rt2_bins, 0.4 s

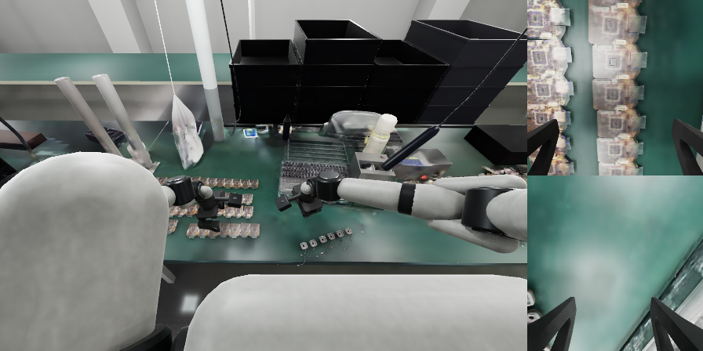R 483 -81 85, 12 1 -99, 94 31 12, 57. L 443 219 85, 0 -21 -98, -100 2 0, 89. Base. Camera 66 61 694, 69 0 -72, 0 -100 0

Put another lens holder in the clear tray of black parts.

0 95 128 120 126 141 133 90 128 128 128 128 128 128 2 128 128 128
